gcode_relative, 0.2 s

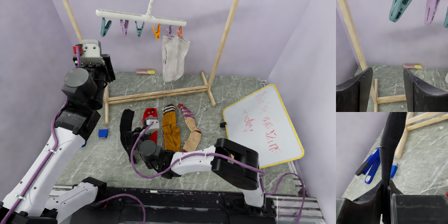R 237 209 147, 81 58 -7, 45 -70 -56, 6. L 358 278 418, 98 13 13, 13 -99 -2, 47. Camera -126 46 831, 57 0 -82, 4 -100 3

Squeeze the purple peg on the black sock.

T1 G91 G1 X17.8 Y1.1 Z-10.9 A-0.6 B3.7 C0.1 S0.0
T2 G91 G1 X-3.5 Y17.1 Z-14.1 A0.0 B0.2 C-1.4 S47.5
